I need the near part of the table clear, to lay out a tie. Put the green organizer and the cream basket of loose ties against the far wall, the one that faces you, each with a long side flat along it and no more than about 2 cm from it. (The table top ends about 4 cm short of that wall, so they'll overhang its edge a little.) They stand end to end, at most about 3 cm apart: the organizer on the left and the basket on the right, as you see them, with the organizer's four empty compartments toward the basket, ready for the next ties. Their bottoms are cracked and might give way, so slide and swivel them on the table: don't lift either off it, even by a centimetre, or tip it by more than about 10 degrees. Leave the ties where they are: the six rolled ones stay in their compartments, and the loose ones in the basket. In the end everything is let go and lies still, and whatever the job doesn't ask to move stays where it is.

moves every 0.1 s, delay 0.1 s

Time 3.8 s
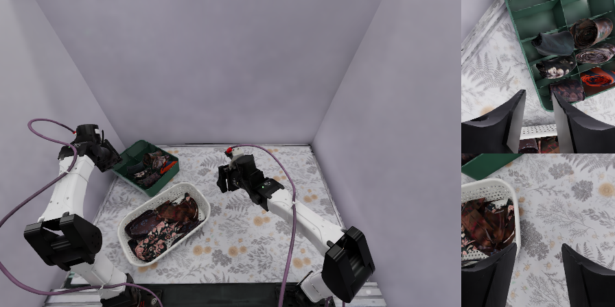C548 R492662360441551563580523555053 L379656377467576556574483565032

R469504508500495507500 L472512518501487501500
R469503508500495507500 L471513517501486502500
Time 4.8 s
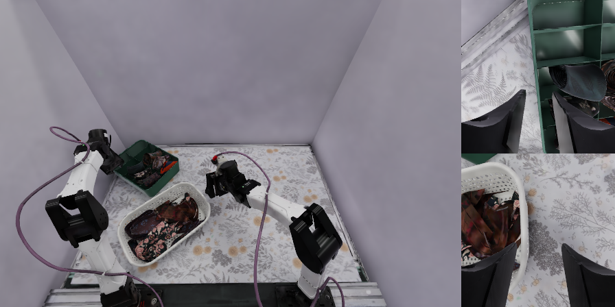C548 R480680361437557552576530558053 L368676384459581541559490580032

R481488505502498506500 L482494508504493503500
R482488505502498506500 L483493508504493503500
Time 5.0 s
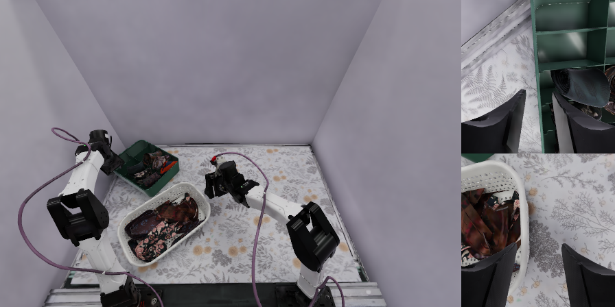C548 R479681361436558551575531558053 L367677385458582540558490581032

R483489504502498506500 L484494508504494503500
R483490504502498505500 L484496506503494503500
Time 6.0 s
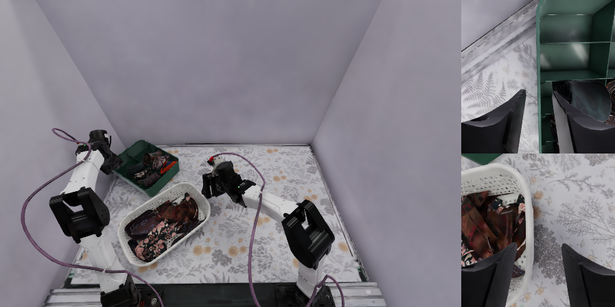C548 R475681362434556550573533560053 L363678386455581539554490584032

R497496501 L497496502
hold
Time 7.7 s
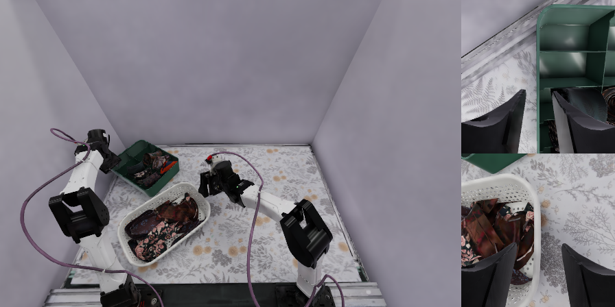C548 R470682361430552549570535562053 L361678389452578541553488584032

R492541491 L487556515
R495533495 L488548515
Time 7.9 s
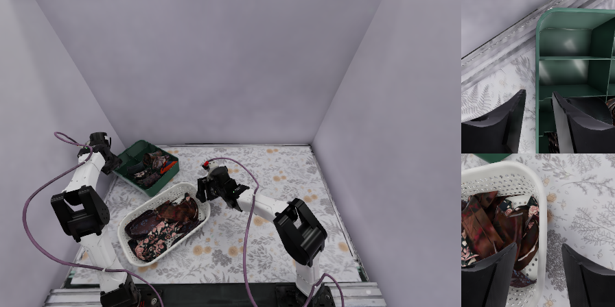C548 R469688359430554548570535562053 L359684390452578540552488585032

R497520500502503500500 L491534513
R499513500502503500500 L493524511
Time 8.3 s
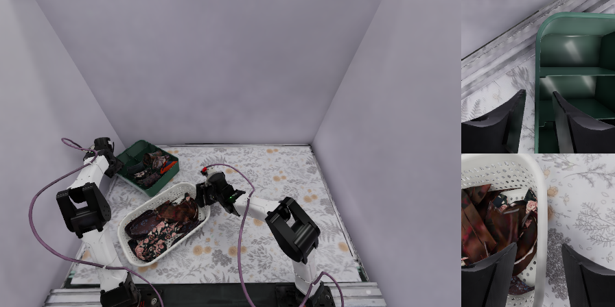C548 R466694358430553548570535562051 L357692393452578540551488585031

R504508499500503499488 L498516502498500500489
R505509499500502498488 L498515502498501500493
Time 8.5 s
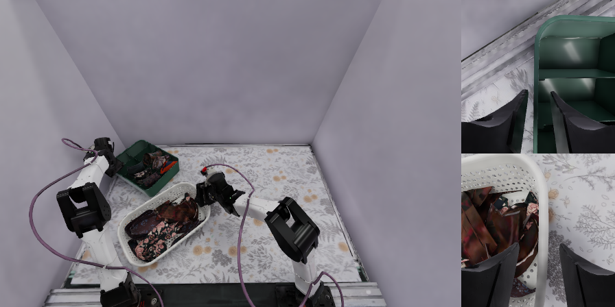C548 R466694358430552549570535562045 L357693393452578540551488585025

R505509498500502498488 L499514502498501500495
R505509498500502498489 L499514501
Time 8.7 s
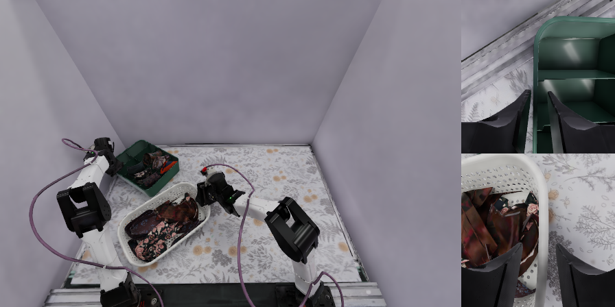C548 R466694358430552549570535562037 L357693393451577541551487585021

R505508498499502498493 L499514500497501499500
R503504499 L499510499
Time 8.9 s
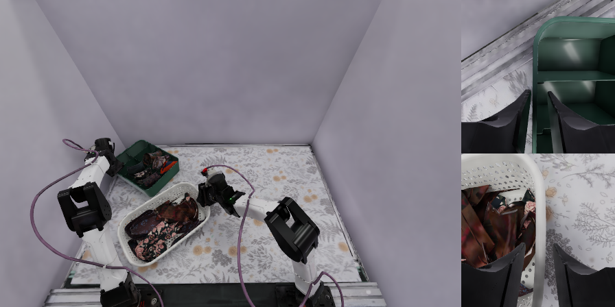C548 R467695358431553549571535562030 L356694394452578540551488585021

L499503500
L500497500
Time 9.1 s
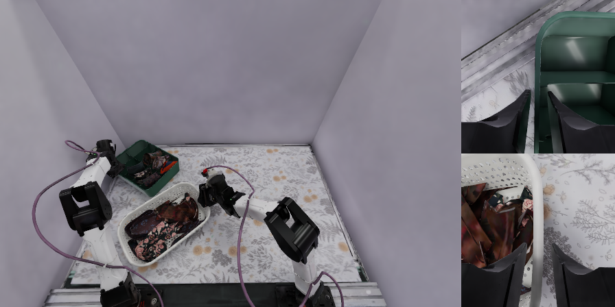C548 R467696358432553550571534561028 L356697393452579539551489585021

L501494501
R500500499500500500494 L501494501501500500494
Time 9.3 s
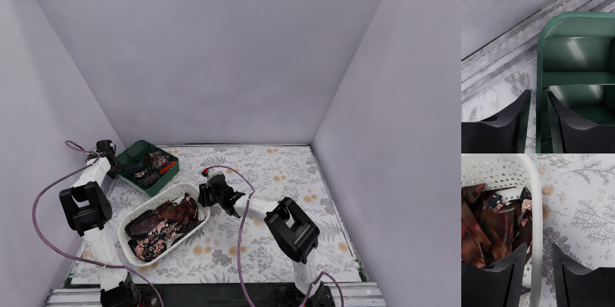C548 R467696358432553550572534561028 L356697393452579538552490585021

R500500499500500500494 L501494501501500500494
R500500500500500500488 L501494501501500500489
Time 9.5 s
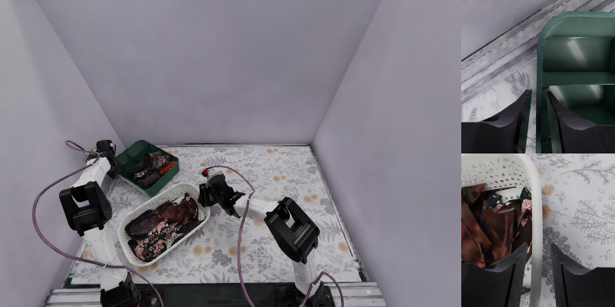C548 R468696358432554550572534561023 L356697393452579538552490585015

R499499500500500500488 L501495501501500500491
R499499500500500500489 L501495501501500500492
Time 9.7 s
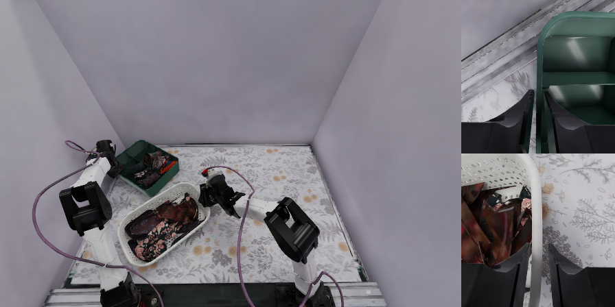C548 R467696358432554550572534561018 L356697393452579538552490585010

R500499500500500500492 L501495501501500500495
R501500501500500500494 L501495501
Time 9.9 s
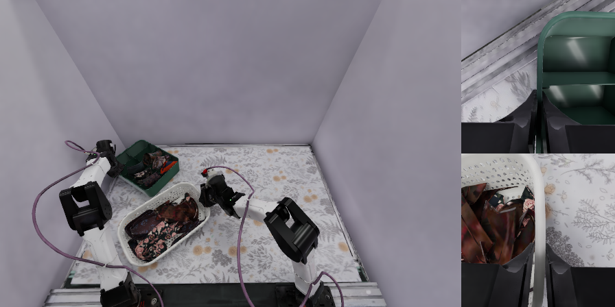C548 R467696357432553550572535561011 L356698393452579538552490585003

R501500501500500499495 L501495502
R501500501500500499495 L501495502
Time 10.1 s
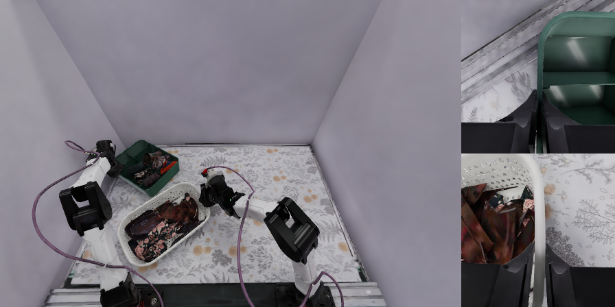C548 R467696357432553550572535560011 L356698393452579538552490585002

R501500501500500500504 L501495502501500500504
R506500501 L502495503501502500500
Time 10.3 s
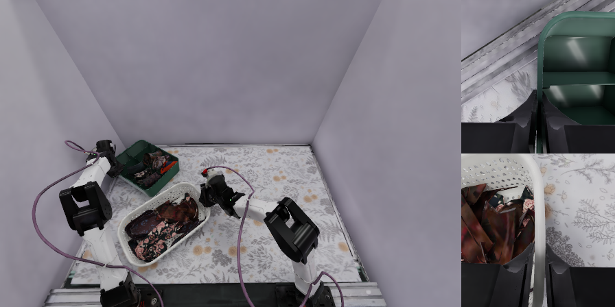C548 R467696357432553550572535560011 L356697393452579538552490585002

R510500502 L502495504501504500500
R519500501 L504496507501508500500
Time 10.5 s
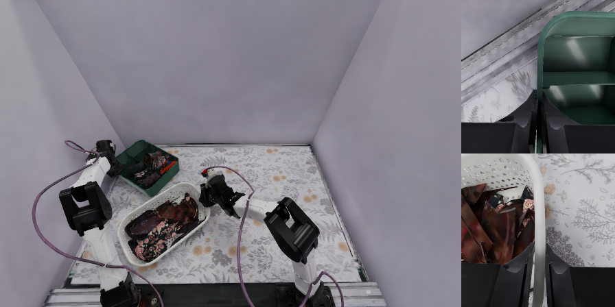C548 R467696357432553550572535560011 L356697393452579538552490585002

R528500500500498499500 L505496509501512500500
R542500502 L506496512501517501500
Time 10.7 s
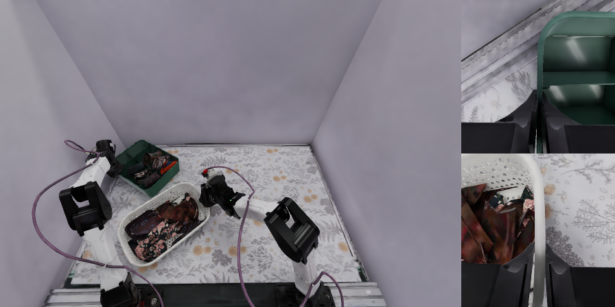C548 R468696357432553550572535560011 L356697393453579539553490584002

R550500504 L507496515502521501500
R539500502 L505497514502518501500
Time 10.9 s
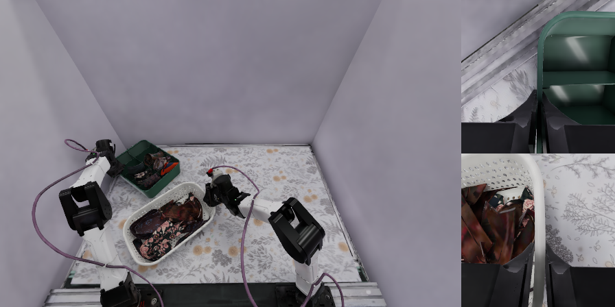C548 R474696358432553550572535560011 L357697394456580541558490581002

R538499500 L504497516502520501500
R538499499501497499500 L503497517503521501500
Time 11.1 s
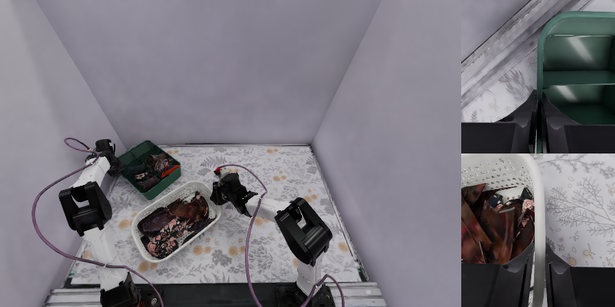C548 R481696360433553551573535559011 L359697395460580544565491575002

R538499497501497500500 L502498517503520501500
R543499499 L504501517503521500500
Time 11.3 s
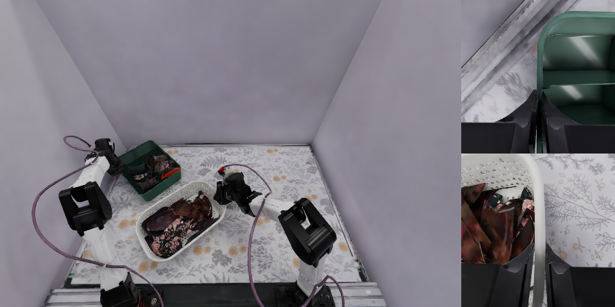C548 R486696361433553551573535559011 L359696396463580547570491570002

R544499501 L505501518503522500500
R539499500501497499500 L505501518503521500500
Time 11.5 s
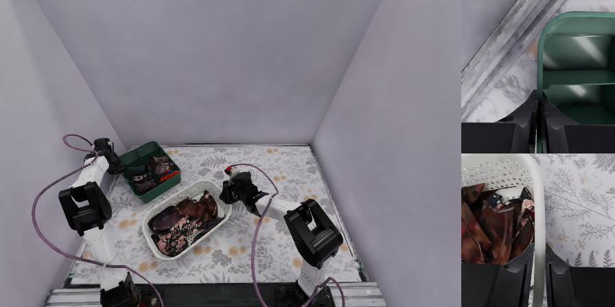C548 R492696361433553552573535558011 L360696397467580550576491564002

R541499500 L507501517503522500500
R542499499500498499500 L508502514503522500500
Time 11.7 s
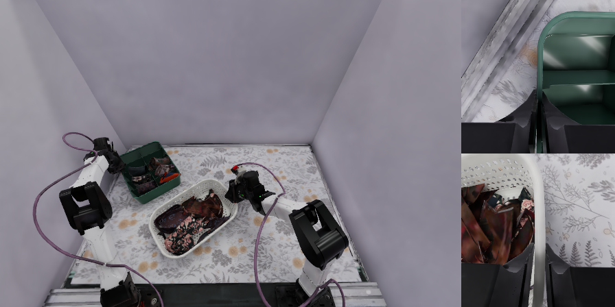C548 R498696363433553552573535558011 L361696399472580553581491557002

R539499498 L508503512502521499500
R542499500500498499500 L510504510502522499500
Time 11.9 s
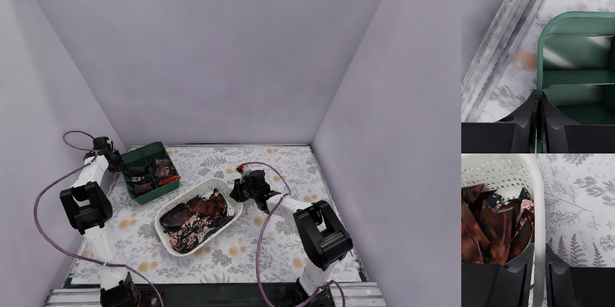C548 R504696364434553553574535557011 L362696401476580556586490550002

R542499501500499499500 L512503511502523499500
R537499499 L512503509502521499500
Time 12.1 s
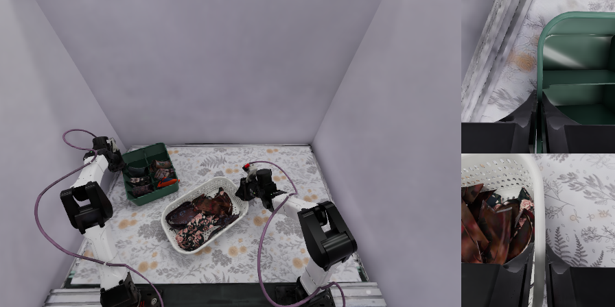C548 R511696366435553554575535556011 L363696402481580558590490543002

R539499501500500500500 L516503508502523499500
R540498502500501500500 L518504508502523499500
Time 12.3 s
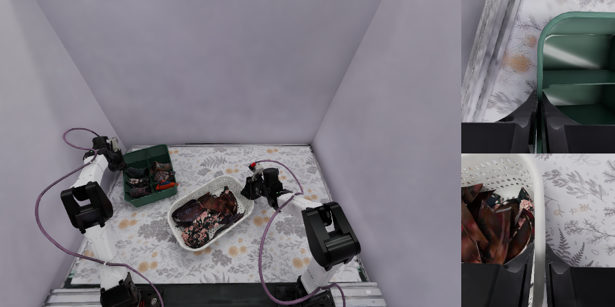C548 R517696367436553555576535555011 L364695402486580559593490535002

R536498502500501500500 L518504507501522499500
R538498505500503500500 L522504506501523499500
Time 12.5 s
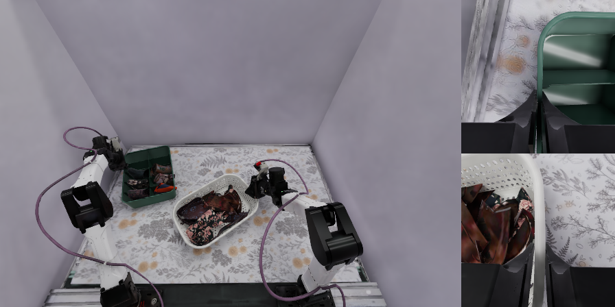C548 R525696370437553557578535552011 L366695403492580560596490525002

R539498508500504500500 L526504506502525498500
R534498508500504500500 L526505504502523498500
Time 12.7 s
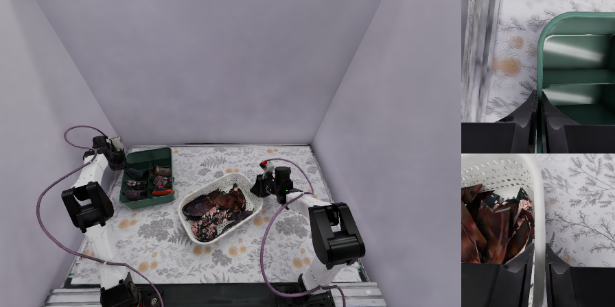C548 R528696371439553559579535551011 L367695403496580560598490519002

R537498513500506500500 L530504503502524498500
R537498518500507499500 L535504503502525498500
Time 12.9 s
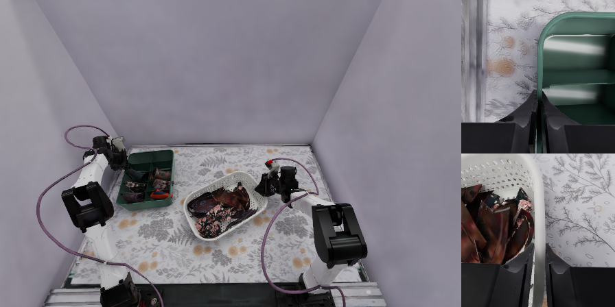C548 R534696372441553561580536548011 L369696403501580560599490511002

R532498518500507500500 L535504503502524498500
R534498523501509500500 L540503502502526498500
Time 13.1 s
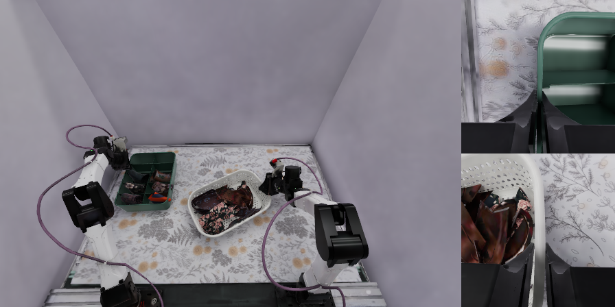C548 R539696374443553563582535544011 L372696403506580560599490503002

R535498526500510500500 L544503500502527498500
R530498523500509500500 L538502499501524498500
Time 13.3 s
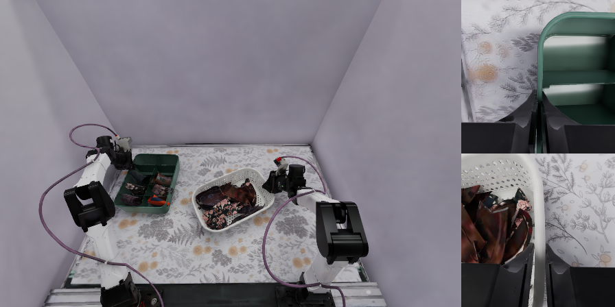C548 R544696377446553565584535541011 L376696403512580559599490494002

R533498528500512500500 L542502497501525497500
R534498529500514500500 L546501494501527497500
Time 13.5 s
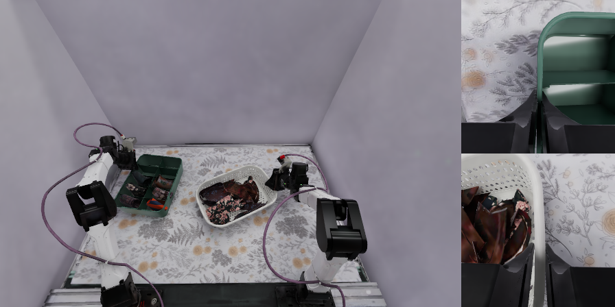C548 R548696381448553568586535538011 L381696402517580557598490484002

R528498526500512500500 L540500495502523497500
R531498531500515500500 L546499493502524497500
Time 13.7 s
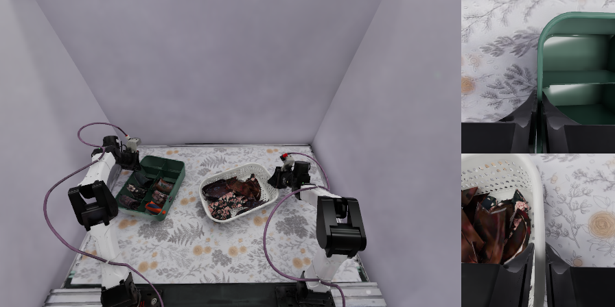C548 R552696385452553570588535533011 L386697402524581554596490473002

R534498534499517500500 L551499491502526496500
R528498529499514500500 L542499490502522496500
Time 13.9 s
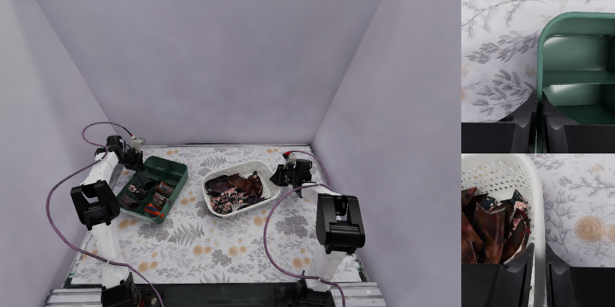C548 R554696388455553572589535530011 L390697402527580553594490467002

R530498533499516500500 L547499486501524497500
R530499533499516501500 L551499482500525497500
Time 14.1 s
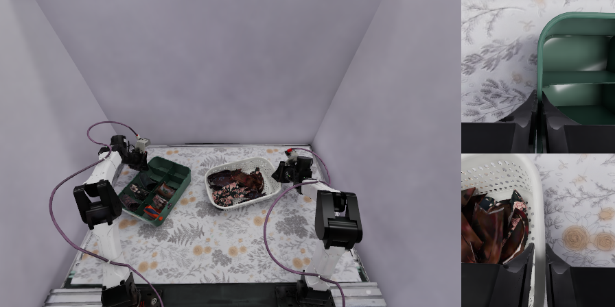C548 R557696393459553575590534525011 L395697402532580551591490459002

R524499529499514501500 L545499483500522497500
R524499532499515501500 L550499480499524497500
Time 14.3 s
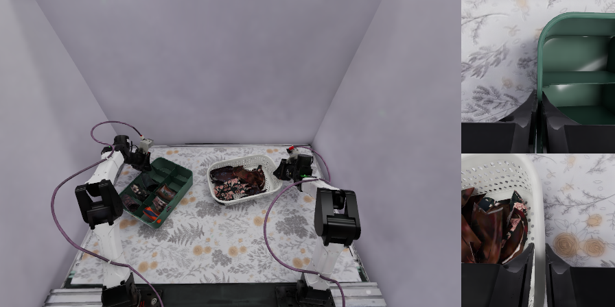C548 R561696399464553577592534519011 L401697401537580548586491449002

R524499534499515501500 L553499477499525497500
R521499531499513501500 L544499478499522497500
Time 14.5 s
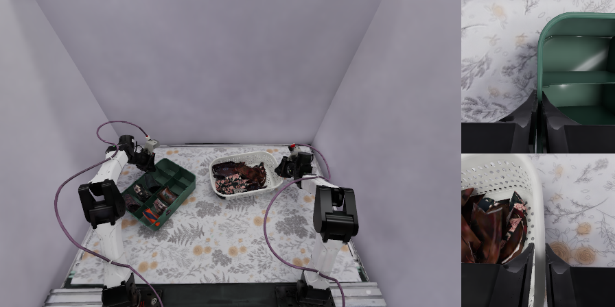C548 R563696403468553579593534515011 L406697400541579545581491442002

R521500535499513501500 L548499475499523497500
R520500536499513501500 L550499474499524497500
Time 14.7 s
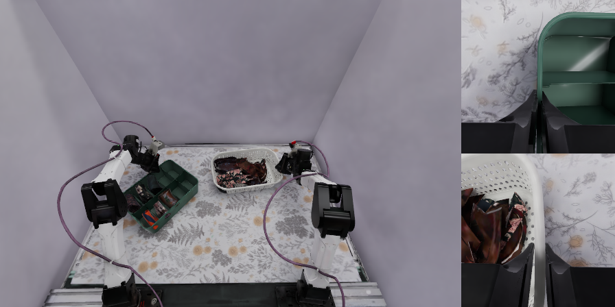C548 R565696408472553580593534510011 L412697398545580541576491435002

R517500533499511501500 L543499476499521497500
R516500533499511501500 L548499474499523497500
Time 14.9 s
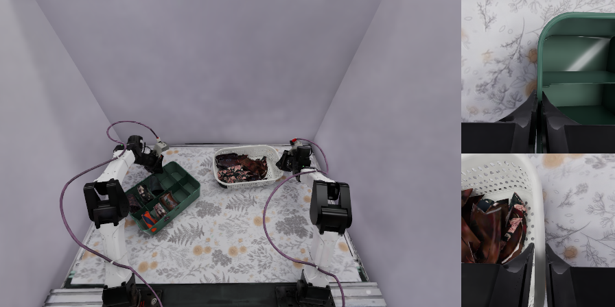C548 R566696412474552581594534508011 L416697397547580538571490431002

R513501531498510501500 L550499473499524497500
R510501527498508501500 L544499474498521496500
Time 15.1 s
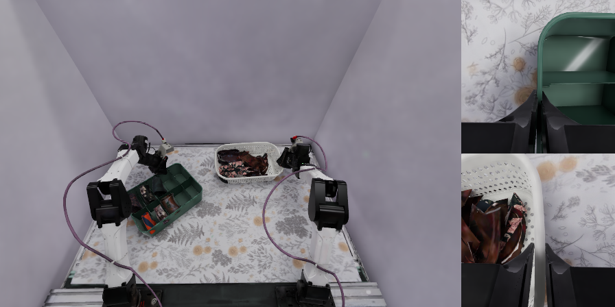C548 R568696417477552582594534505011 L422697395550580534565491425002

R508502526498507501500 L546499471498522497500
R507502523498506501500 L547499470498523497500
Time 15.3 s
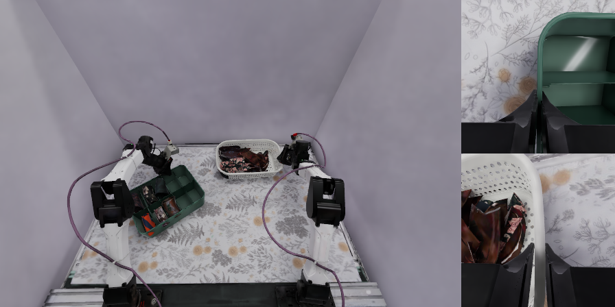C548 R569696423480552583594534501011 L429697393554580528557490418002

R506502520498505501500 L541499472498520497500
R505502518498505501500 L544498469498522496500
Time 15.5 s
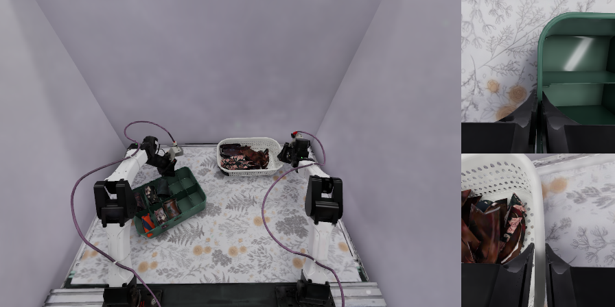C548 R570696426481552583594534501011 L433697391555580524551491415002

R503502516497504501500 L546498467498523496500
R502502513498504501500 L539498470498520496500
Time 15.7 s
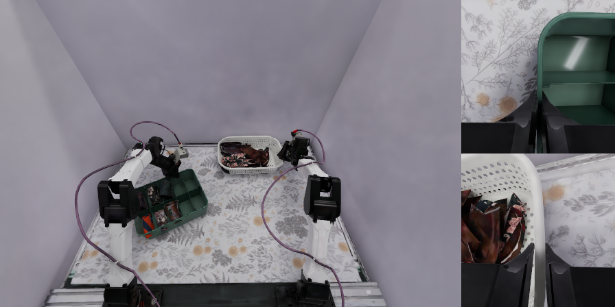C548 R571696429482552584594533500011 L439697388557580518542490410002

R501502512498503501500 L542498467498521496500
R501502508498503502500 L542498467497521496500
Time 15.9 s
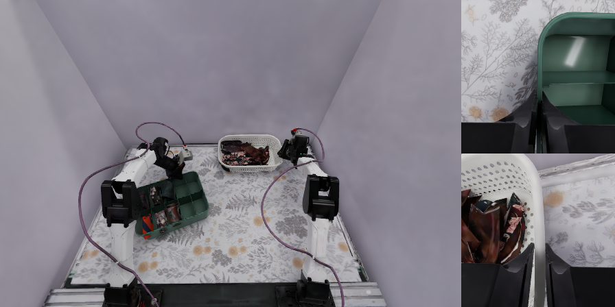C548 R571696431483552584594533499011 L443697386558580514536490407002

R500502508498502502500 L540498468497520496500
R500503506498502501500 L537498469497519496500
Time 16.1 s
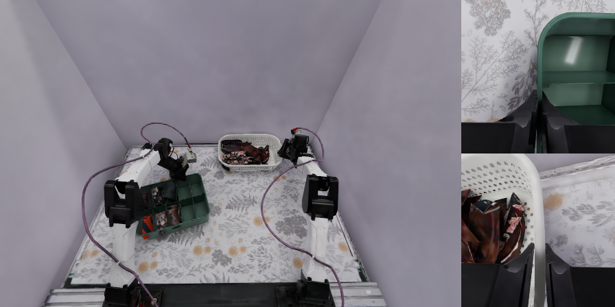C548 R571696432483552584594533499011 L448697384559580510529490405002

R499502503498502501500 L531498473497516496500
R499503502498502501500 L525498476497513496500
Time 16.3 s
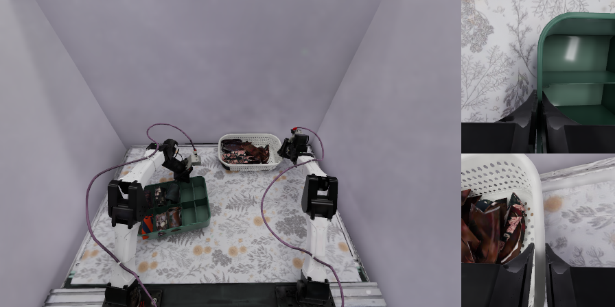C548 R571696433483552584594533498011 L454697380559580504519490402002

R499503501498502501500 L521497479497511496500
R499502501498502501500 L519497481497510496500
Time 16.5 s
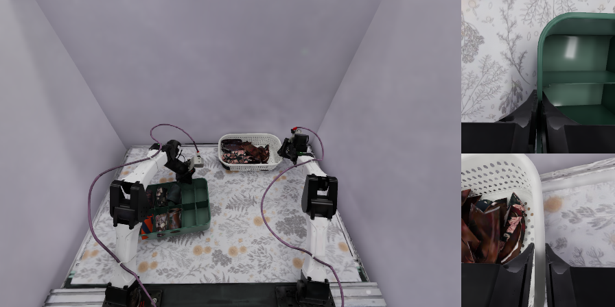C548 R571696433483552584594533498011 L456697379559581501516490402002

R499503501498502501500 L518497482497509496500
R499503501 L518497482497509496500
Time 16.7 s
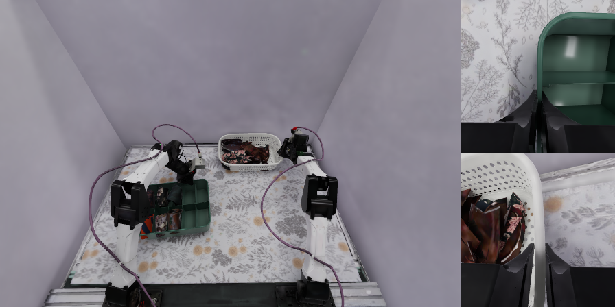C548 R571696433483553583594533498011 L457697378559581500513490401002

R500502500 L518497483497508496500
R500503499 L518497484497508496500
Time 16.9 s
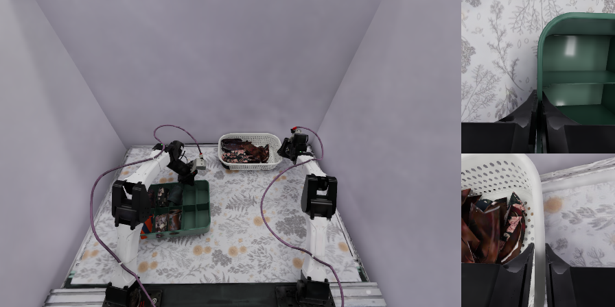C548 R571696433484553583594534497011 L459697377559581498510490401002

R500502499 L516497485497507496500
R500502499 L513497487497505495500
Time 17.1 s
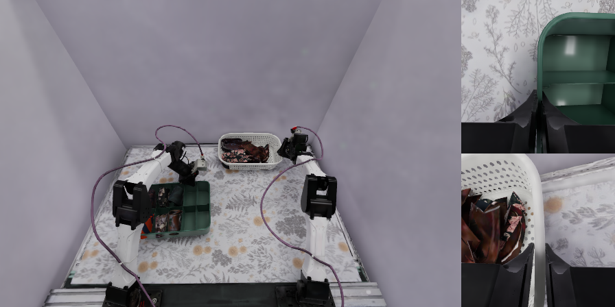C548 R571696433484553583594534497011 L460697376559581497508490401002

R500502499 L510497489497504495500
R500502499 L509498490497503495500
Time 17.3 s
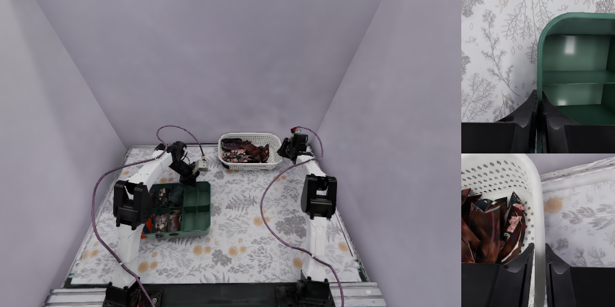C548 R571696433484553583594534497011 L460697375559581496507490401002

R500502499 L509498490497503495500
R500502499 L509498490497503495500
R500502499 L508498490497503496500
